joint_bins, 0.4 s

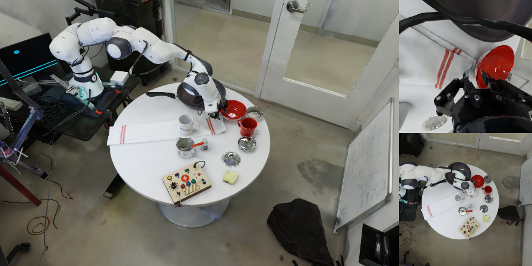R joints 7 68 -6 -58 35 140 13, 835 94 54, 27 31 -91, 46 79 40, 44. Camera 1063 -893 1061, -23 61 -76, 94 35 0

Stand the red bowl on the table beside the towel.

128 136 128 137 127 127 130 127
